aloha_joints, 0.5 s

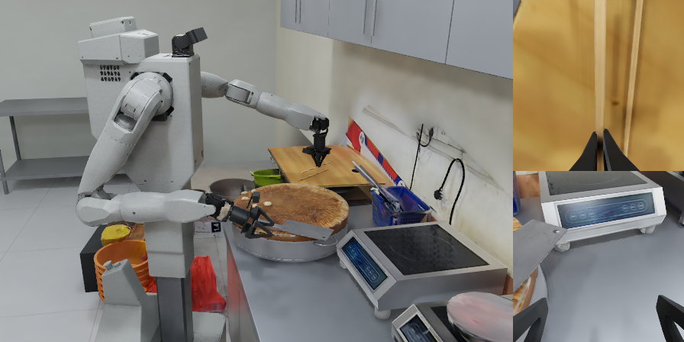R joints 32 -4 -4 127 -4 -27 1, 440 -250 199, 93 0 -37, 1 -100 2, 89. L joints 59 62 -76 -67 -19 -34 67, 614 535 166, 0 -3 -100, -77 64 -2, 5. Camera 563 -1684 935, -11 93 -34, 99 12 0
[1.033, 1.086, -1.335, -1.177, -0.337, -0.593, 1.171, 0.06, 0.557, -0.075, -0.063, 2.209, -0.072, -0.467, 0.010, 0.99]

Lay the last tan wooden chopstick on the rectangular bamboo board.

[1.017, 1.044, -1.349, -1.086, -0.377, -0.641, 1.119, 0.00, 0.557, -0.075, -0.063, 2.209, -0.072, -0.467, 0.010, 0.99]
